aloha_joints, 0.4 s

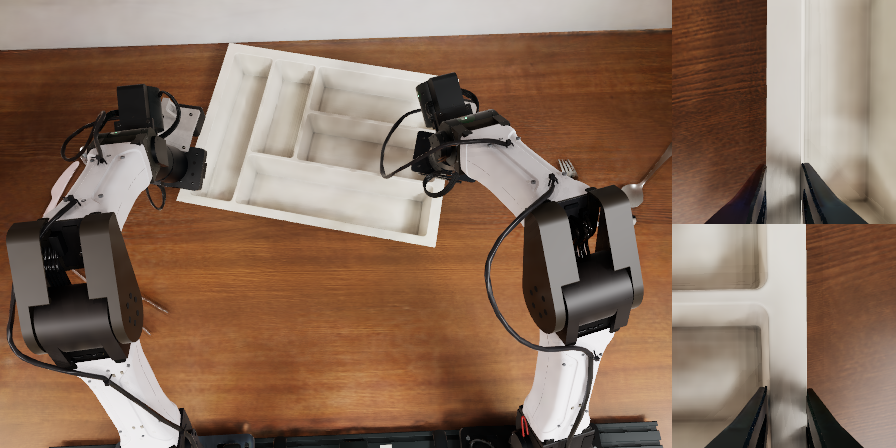R joints 14 119 85 -36 11 26, 458 -164 49, 35 -10 -93, -24 -97 1, 21. L joints 4 114 80 -31 9 16, 459 261 51, 37 -13 -92, -22 -97 5, 20. Camera 18 28 898, 37 -1 -93, -3 -100 0
[0.070, 1.998, 1.389, -0.548, 0.153, 0.274, 0.21, 0.249, 2.080, 1.478, -0.627, 0.190, 0.457, 0.23]

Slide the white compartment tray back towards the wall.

[-0.017, 1.967, 1.369, -0.530, 0.023, 0.060, 0.14, 0.179, 2.286, 1.834, -0.725, 0.104, 0.213, 0.12]
